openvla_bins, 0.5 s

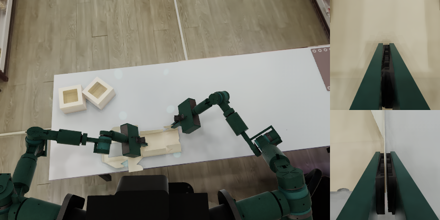R 47 82 1402, -58 44 69, -13 -88 46, 3. L -106 180 1403, 50 27 82, 14 92 -38, 0. Camera 1385, 0 -39 -92

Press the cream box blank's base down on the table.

130 138 124 181 120 130 1 128 128 128 128 128 128 0
